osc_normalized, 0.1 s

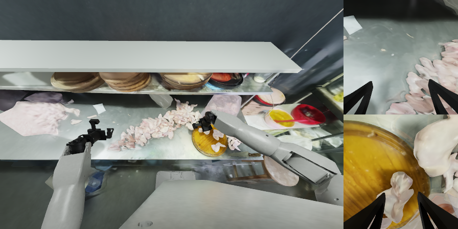R 486 -199 74, 1 1 -100, 97 25 1, 51. L 420 523 182, 71 1 -71, 1 -100 -1, 89. Base. Head 0 58. Camera 161 62 822, 52 0 -85, 1 -100 1

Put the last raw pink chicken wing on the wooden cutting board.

[0.031, 0.049, 0.091, 0.038, -0.134, -0.066, -0.15, 0.000, 0.000, 0.000, 0.000, 0.000, 0.000, -0.98, 0.000, 0.000, 0.000, 0.000, 0.000]
